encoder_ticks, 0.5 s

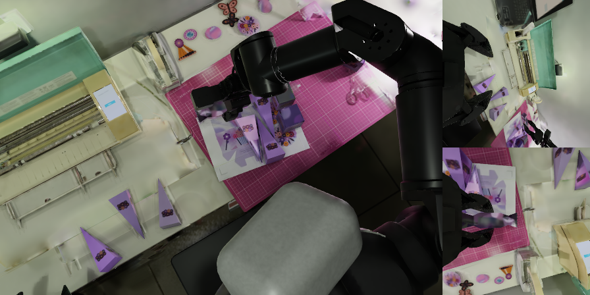R joints -101 -28 133 -94 -72 34 10, 475 -127 70, 17 18 -97, 97 -18 14, 43. L joints 33 8 61 -139 0 45 -77, 259 458 240, 74 -29 -61, -37 -93 -1, 92. Camera 170 49 1140, 18 -10 -98, -50 -87 0
902,1733,3561,979,1233,2431,2157,43,2429,2143,2745,464,2047,2558,1168,92

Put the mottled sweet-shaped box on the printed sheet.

913,1738,3565,990,1238,2422,2153,41,2429,2143,2745,464,2047,2558,1168,92
